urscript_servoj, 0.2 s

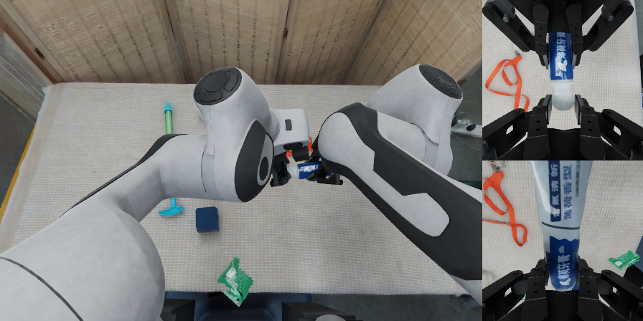R joints 12 -21 -9 -149 18 127 34, 400 -172 238, -2 31 -95, -100 -7 1, 30. L joints -1 -12 -35 -138 -39 138 33, 391 -100 261, 2 -40 -92, -100 -5 0, 29. Camera 154 -5 846, 40 1 -92, 2 -100 0
servoj([0.2125, -0.3620, -0.1620, -2.5985, 0.3174, 2.2109, 0.5882]) # right
rq_move(166) # right
servoj([-0.0165, -0.2082, -0.6089, -2.4114, -0.6763, 2.4008, 0.5701]) # left
rq_move(168) # left

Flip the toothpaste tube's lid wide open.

servoj([0.2125, -0.3638, -0.1606, -2.5996, 0.3160, 2.2131, 0.5882]) # right
rq_move(255) # right
servoj([-0.0151, -0.2081, -0.6089, -2.4106, -0.6763, 2.3981, 0.5678]) # left
rq_move(254) # left
